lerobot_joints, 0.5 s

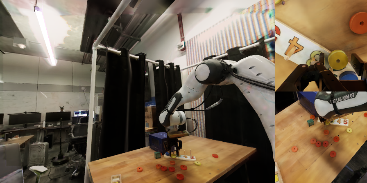R joints -1 22 -5 -113 2 135 9, 609 -63 30, 0 0 -100, 29 96 0, 47. Camera -84 503 379, 90 -40 14, -40 -92 -5
{"j1.pos": -0.9, "j2.pos": 21.6, "j3.pos": -5.2, "j4.pos": -113.3, "j5.pos": 2.4, "j6.pos": 134.8, "j7.pos": 9.1, "grip.pos": 57}

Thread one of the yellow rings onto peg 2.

{"j1.pos": -1.1, "j2.pos": 22.7, "j3.pos": -5.1, "j4.pos": -112.6, "j5.pos": 2.7, "j6.pos": 135.6, "j7.pos": 8.6, "grip.pos": 56}
